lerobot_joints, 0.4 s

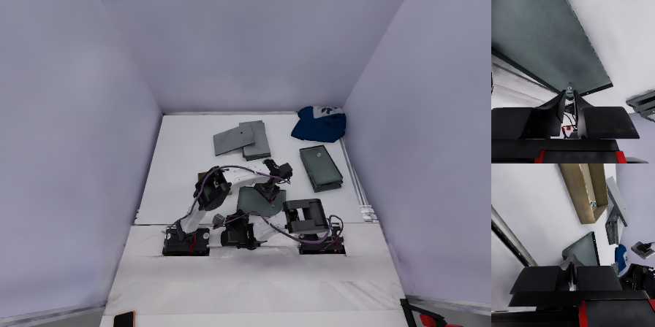R joints 95 115 56 -1 57 -4, 110 69 25, 81 35 -48, 58 -30 76, 0. L joints -64 123 98 -67 0 -109, 156 -83 58, -1 3 -100, 71 -70 -2, 18. Camera -167 40 969, 50 -1 -87, -1 -100 0
{"right_j1.pos": 94.7, "right_j2.pos": 115.4, "right_j3.pos": 56.1, "right_j4.pos": -0.9, "right_j5.pos": 57.1, "right_j6.pos": -4.1, "right_grip.pos": 0, "left_j1.pos": -63.7, "left_j2.pos": 122.7, "left_j3.pos": 98.5, "left_j4.pos": -67.4, "left_j5.pos": -0.4, "left_j6.pos": -109.3, "left_grip.pos": 20}

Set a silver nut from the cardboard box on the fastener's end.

{"right_j1.pos": 94.7, "right_j2.pos": 115.0, "right_j3.pos": 56.1, "right_j4.pos": -0.9, "right_j5.pos": 56.0, "right_j6.pos": -4.0, "right_grip.pos": 0, "left_j1.pos": -64.9, "left_j2.pos": 123.1, "left_j3.pos": 100.2, "left_j4.pos": -68.2, "left_j5.pos": -0.2, "left_j6.pos": -109.3, "left_grip.pos": 0}
